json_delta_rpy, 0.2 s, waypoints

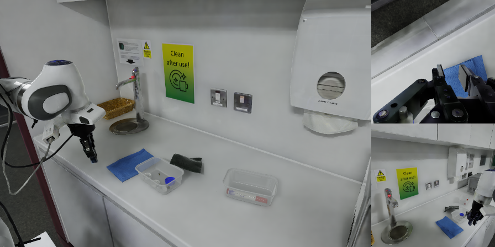R 348 174 130, 13 6 -99, 41 90 11, 27. Camera 58 -565 587, 64 64 -43, 69 -72 -3

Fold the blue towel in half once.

{"arm": {"position": {"x": 20.6, "y": 8.5, "z": -11.0}, "rotation": {"roll": 0.5, "pitch": 2.0, "yaw": -14.5}}}
